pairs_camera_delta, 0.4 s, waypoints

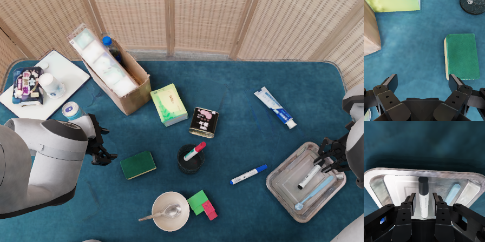R 491 154 843, -44 65 62, 67 70 -25, 28. L -240 78 810, 41 15 90, 39 86 -32, 83. Camera 865, 2 -36 -93

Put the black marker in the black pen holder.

R: position x=+2 y=-1 z=+3 rotation rx=-0.1 ry=-0.2 rz=-0.4 grip=-28 | L: position x=+0 y=+0 z=+0 grip=+1
